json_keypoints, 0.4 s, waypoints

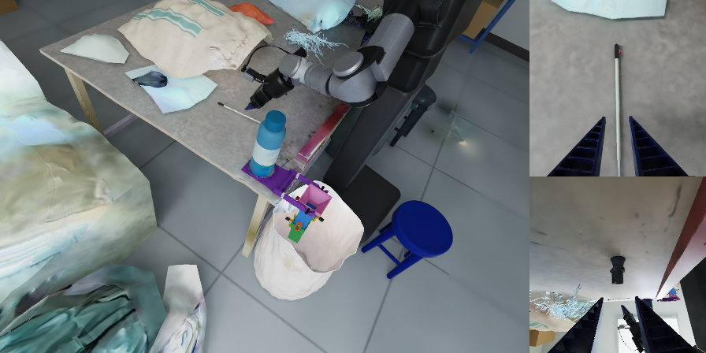R 255 -352 84, 7 70 -71, -99 10 0, 42. L 322 451 61, 55 17 -82, 31 -95 0, 32. Camera -246 1158 868, 29 -51 -81, -72 -67 17
{"right": {"points": [245.9, -436.2, 169.3, 285.5, -355.4, 84.0, 224.2, -349.1, 83.8]}, "left": {"points": [256.6, 430.4, 159.8, 330.1, 426.6, 61.5, 314.3, 475.8, 61.4]}}

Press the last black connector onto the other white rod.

{"right": {"points": [248.2, -415.8, 149.6, 288.1, -335.1, 64.4, 226.0, -328.8, 64.2]}, "left": {"points": [275.5, 434.7, 136.6, 347.7, 431.1, 37.4, 332.3, 480.2, 37.7]}}
